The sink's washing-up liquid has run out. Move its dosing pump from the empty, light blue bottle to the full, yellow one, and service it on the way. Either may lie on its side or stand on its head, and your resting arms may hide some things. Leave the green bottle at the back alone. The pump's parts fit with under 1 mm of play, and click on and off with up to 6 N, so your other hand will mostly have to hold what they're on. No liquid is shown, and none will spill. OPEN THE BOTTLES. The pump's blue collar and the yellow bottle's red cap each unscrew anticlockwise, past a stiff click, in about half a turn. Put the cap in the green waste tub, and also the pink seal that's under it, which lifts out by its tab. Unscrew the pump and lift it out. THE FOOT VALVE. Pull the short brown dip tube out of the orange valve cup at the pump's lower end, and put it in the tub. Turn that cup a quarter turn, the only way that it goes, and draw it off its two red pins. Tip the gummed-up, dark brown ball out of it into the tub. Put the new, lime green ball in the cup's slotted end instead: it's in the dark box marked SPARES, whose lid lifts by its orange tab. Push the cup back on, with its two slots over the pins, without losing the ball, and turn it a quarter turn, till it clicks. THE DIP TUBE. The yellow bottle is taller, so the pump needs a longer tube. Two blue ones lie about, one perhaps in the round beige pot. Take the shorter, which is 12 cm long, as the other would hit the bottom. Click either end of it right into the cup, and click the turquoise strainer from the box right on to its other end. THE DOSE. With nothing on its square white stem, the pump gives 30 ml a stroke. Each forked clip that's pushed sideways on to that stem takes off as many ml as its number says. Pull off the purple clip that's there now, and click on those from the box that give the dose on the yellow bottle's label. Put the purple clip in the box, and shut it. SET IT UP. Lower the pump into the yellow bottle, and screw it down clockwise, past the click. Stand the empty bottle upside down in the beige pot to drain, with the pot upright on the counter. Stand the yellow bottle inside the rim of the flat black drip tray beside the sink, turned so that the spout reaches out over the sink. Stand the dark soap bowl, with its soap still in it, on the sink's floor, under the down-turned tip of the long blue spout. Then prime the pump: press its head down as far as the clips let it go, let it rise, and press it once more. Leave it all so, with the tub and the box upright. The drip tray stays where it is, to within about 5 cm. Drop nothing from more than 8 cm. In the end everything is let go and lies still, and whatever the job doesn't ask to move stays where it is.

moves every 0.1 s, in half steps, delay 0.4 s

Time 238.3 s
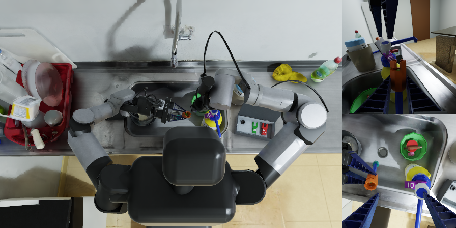C570 R542731340495599514600504508085e603662309 L519746337597502478478516404028e415705311

hold
hold
hold
R493504499500502494500e485498511
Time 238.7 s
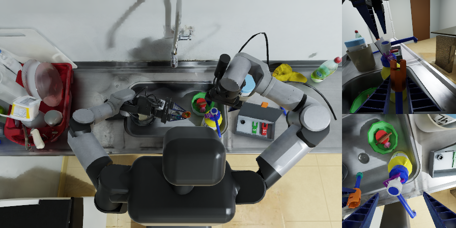C570 R553732341500600500596500471085e605663307 L519746337597502478478516404028e415705311

R479508496503508477500e451492533
R470508495507512465500e423484545
R475504497507506471500e434484534
R492500501505502487500e470492512
hold
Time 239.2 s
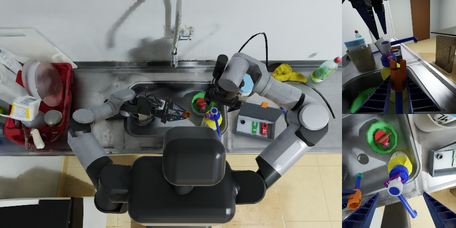C570 R552732340507600501594494467085e602663309 L519746337597502478478516404028e415705311

hold
hold
hold
R512548508e508520503
